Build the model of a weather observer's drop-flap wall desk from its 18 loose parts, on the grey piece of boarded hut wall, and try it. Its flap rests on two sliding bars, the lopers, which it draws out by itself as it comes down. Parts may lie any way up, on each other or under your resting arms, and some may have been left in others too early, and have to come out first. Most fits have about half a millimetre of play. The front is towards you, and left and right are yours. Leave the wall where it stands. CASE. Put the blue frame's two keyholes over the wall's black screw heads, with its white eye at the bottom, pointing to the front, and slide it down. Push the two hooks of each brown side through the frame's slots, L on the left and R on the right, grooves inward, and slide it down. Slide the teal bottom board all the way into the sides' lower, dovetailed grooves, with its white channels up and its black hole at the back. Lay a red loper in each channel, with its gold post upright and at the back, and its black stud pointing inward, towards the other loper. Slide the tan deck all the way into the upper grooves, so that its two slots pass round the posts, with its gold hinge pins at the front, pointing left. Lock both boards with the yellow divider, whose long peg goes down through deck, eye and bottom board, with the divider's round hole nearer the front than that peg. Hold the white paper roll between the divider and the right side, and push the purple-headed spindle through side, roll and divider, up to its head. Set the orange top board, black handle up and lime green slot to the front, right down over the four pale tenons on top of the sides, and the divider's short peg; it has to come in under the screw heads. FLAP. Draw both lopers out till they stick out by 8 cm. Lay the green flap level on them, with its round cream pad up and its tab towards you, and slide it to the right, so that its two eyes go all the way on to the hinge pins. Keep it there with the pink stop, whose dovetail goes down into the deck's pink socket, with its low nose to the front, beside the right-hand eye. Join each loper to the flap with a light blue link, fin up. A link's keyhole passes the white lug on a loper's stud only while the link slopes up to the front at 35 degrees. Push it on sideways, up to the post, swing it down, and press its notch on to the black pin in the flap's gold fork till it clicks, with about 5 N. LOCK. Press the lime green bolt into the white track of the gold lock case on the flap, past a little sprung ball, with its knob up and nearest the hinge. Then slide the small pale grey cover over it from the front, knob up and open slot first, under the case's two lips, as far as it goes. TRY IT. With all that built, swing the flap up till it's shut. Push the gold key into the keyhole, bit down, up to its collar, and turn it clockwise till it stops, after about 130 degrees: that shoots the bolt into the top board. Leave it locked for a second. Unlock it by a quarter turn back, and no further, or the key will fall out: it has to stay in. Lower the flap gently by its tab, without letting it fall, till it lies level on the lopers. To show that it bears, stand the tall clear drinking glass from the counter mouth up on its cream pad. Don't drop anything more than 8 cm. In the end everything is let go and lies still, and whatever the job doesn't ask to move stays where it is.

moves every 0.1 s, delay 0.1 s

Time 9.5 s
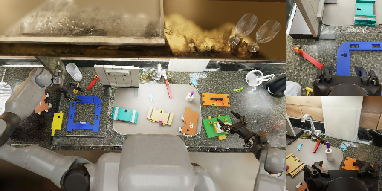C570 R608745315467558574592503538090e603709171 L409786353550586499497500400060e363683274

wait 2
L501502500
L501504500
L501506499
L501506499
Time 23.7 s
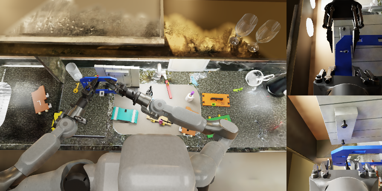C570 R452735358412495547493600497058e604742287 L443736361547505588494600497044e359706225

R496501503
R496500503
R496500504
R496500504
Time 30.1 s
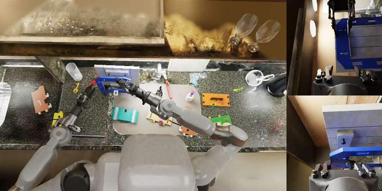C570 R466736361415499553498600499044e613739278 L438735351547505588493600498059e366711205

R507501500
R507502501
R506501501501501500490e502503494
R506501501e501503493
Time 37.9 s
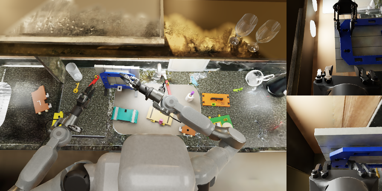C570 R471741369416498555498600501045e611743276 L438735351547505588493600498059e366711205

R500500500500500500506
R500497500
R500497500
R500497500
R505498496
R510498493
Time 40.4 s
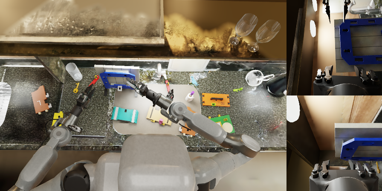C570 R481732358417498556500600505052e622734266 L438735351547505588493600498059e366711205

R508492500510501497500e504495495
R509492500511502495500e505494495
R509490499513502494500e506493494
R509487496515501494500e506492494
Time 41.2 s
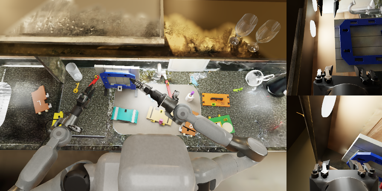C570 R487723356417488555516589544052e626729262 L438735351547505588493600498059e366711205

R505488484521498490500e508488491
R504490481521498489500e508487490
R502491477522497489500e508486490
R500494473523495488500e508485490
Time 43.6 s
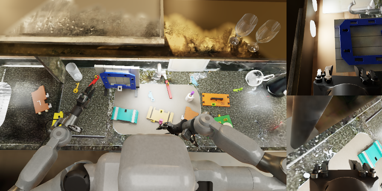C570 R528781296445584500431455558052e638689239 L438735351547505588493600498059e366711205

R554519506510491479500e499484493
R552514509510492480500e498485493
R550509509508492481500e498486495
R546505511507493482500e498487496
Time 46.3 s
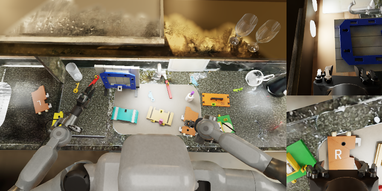C570 R578787309507597524403501526082e636676234 L438735351547505588493600498059e366711205

R499514500
R498514500
R498515501
R498516501
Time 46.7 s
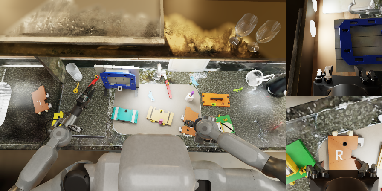C570 R579792310508597524403501526082e637679236 L438735351547505588493600498059e366711205

R498516500
R498513500
R498510499
R499508500
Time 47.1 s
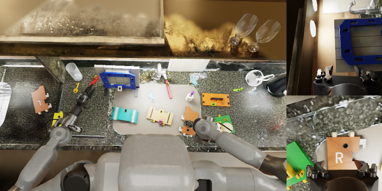C570 R578797310508597524403501526082e637684238 L438735351547505588493600498059e366711205

R499508500
R499509500
R499509500
R498506499
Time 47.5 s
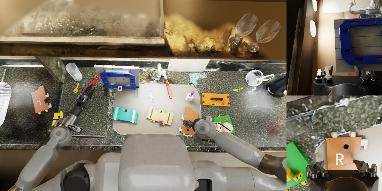C570 R579800311508597524403501526082e637686238 L438735351547505588493600498059e366711205

R498503499
R499501499500500500473
R499501499500500500473
R499501499500500500481
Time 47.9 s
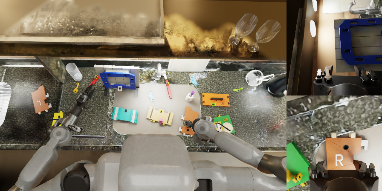C570 R579801311508597524403501526071e637687239 L438735351547505588493600498059e366711205

R499501499500500500488
R499501499500500500488
R499501499500500500488
R499499499
R499496499
R499489499
R500482500
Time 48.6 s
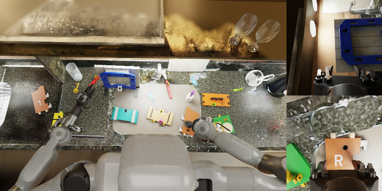C570 R578800310507597524404501526068e637685238 L438735351547505588493600498059e366711205

R501465503
R502452503
R503466506
R504486506
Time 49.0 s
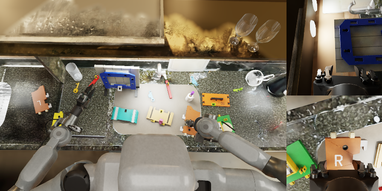C570 R578787310507597523403501526068e636678235 L438735351547505588493600498059e366711205

R501497501
hold
hold
hold
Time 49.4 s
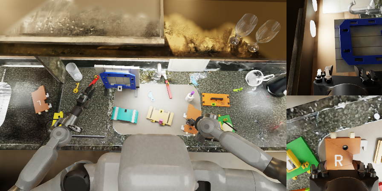C570 R578786310508597524403501526068e636677234 L438735351547505588493600498059e366711205

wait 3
R495501503500501503490e501504501
R480501512501505509490e503516506
R460501523501511516490e505535515
R440497532501515523490e505552522
R425492536499517530490e502564526
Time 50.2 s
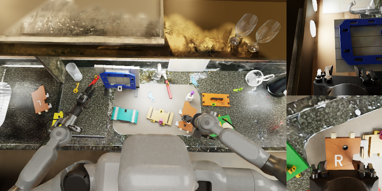C570 R567785316495597524408486537068e637686237 L438735351547505588493600498059e366711205

R415482538497519534490e496571530
R413473537494519535490e489575532
R413467529490516536490e482574532
R421461524488514534490e477567530
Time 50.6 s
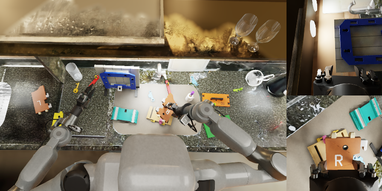C570 R534777329457587523437453562068e635711248 L438735351547505588493600498059e366711205

R435460519488511529490e475556526
R451466513490507522490e478543520
R470477508494504514490e485526513
R487490504498501506490e493512505
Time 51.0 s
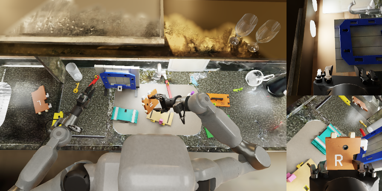C570 R511763335432571518466447578068e627731256 L438735351547505588493600498059e366711205

R497498502
hold
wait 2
R493500502496502504490e495508502
R478497505487506514490e484524505
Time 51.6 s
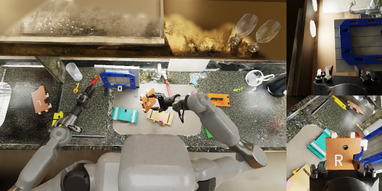C570 R509761335429568517469447579068e624735258 L438735351547505588493600498059e366711205

R461494509475510525490e470543508
R450491512467512532490e457554509
R449489513465511533490e450555506
R457490511468507529490e452546503
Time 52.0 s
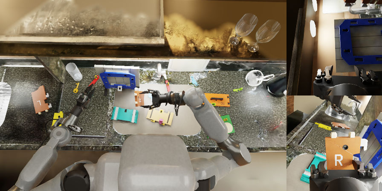C570 R494757339411544507496475597068e614749260 L438735351547505588493600498059e366711205

R472494508478504519490e466530501
R487498504491502508490e484513500
R496499501
hold
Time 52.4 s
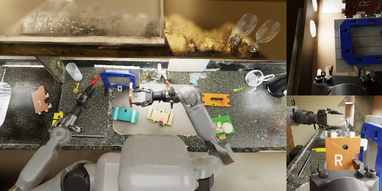C570 R484755342403525503504500600068e602760261 L438735351547505588493600498059e366711205

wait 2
R500502502
R500505504
R500508504
R499507503
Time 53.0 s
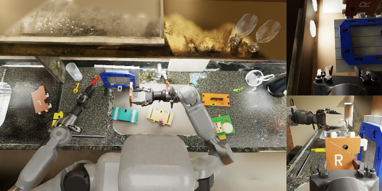C570 R485756343403525504504500600068e601760261 L438735351547505588493600498059e366711205

R499506503
R499505502
R500505502
R500505502
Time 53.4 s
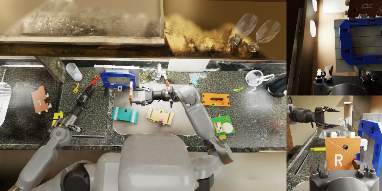C570 R484758344403525504504500600068e601760261 L438735351547505588493600498059e366711205

R500505502
R499505502e503497503
R499505502e503497504
R501505502
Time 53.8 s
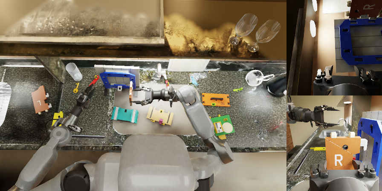C570 R484760345403524504504500600068e601760262 L438735351547505588493600498059e366711205

R501503503
R501502504
R500501504
R500501504
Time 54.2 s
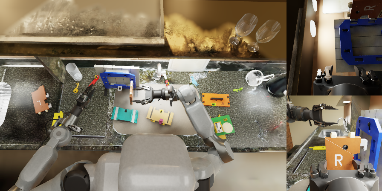C570 R485761347403525504504500600068e601760263 L438735351547505588493600498059e366711205

R499501503
R499501502
hold
hold
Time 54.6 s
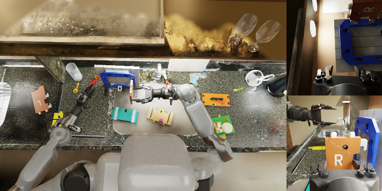C570 R485761348403525504504500600068e600760264 L438735351547505588493600498059e366711205

hold
R501502500
R501502503
R501502503
R501501503500499499490
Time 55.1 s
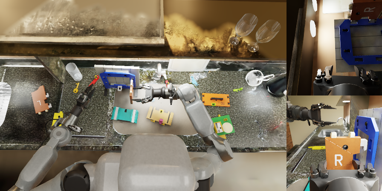C570 R485761349403525504504500600068e600760265 L438735351547505588493600498059e366711205

R502502503
R502501504
R500501502
R500500502
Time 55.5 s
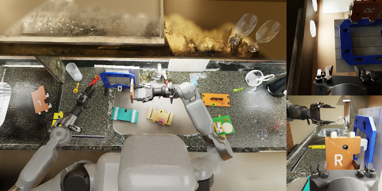C570 R485762350403526503503500600068e600759266 L438735351547505588493600498059e366711205

hold
R500500502
hold
R500500501
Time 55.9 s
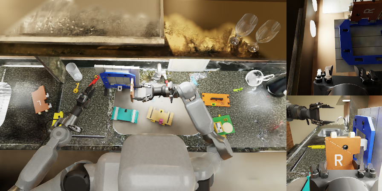C570 R485762351403526503503500600068e600759267 L438735351547505588493600498059e366711205

R500500501
R500501502
hold
R500500501
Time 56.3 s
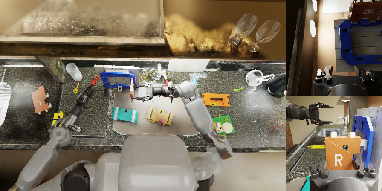C570 R486762351403526503503500600068e600759267 L438735351547505588493600498059e366711205

R500500501e504496503
R500500502e504496503
R502501504
R502501505
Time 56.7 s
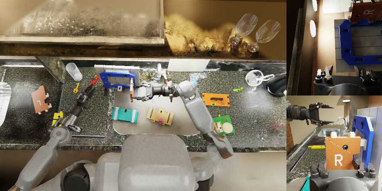C570 R485762351403525502503500600068e600758268 L438735351547505588493600498059e366711205

R501501505
R501501505
R501501505
R501501504
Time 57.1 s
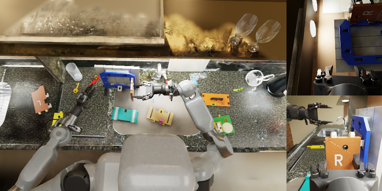C570 R486762353403525503503500600068e600758269 L438735351547505588493600498059e366711205

R500501503
R500501503
R500501503
R500500503
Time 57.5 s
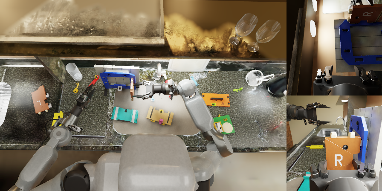C570 R486762354403526503503500600068e600758270 L438735351547505588493600498059e366711205

R500500502
R500500502
Re504496502
Re504496502
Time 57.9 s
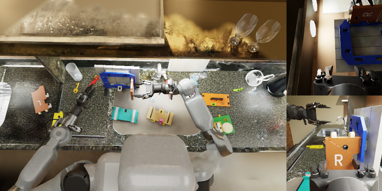C570 R486762355403526502503501600068e600758271 L438735351547505588493600498059e366711205

R501500502
R501500502
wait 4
R500500501
R500501501
hold
R500502501
R500502501
R501503501
R501503501
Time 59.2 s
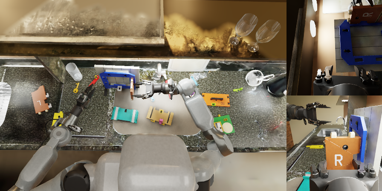C570 R486762355403526502502500600068e600757271 L438735351547505588493600498059e366711205

R500504501
R501505501
R501507501
R501509501
